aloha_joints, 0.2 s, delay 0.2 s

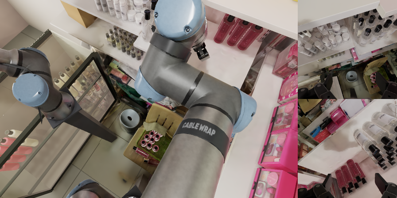R joints 107 -91 107 -147 -92 -145, 552 3 237, 63 17 -76, 19 91 36, 88. L joints 72 -126 113 -102 -82 -17, 371 365 302, 46 0 -89, 1 -100 1, 88. Camera 189 -182 645, 23 28 -93, 77 -64 0
[1.257, -2.205, 1.965, -1.781, -1.429, -0.301, 1.00, 1.875, -1.590, 1.870, -2.560, -1.601, -2.527, 1.00]

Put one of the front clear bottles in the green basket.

[1.257, -2.205, 1.965, -1.781, -1.429, -0.301, 1.00, 1.972, -1.477, 1.852, -2.696, -1.626, -2.932, 1.00]
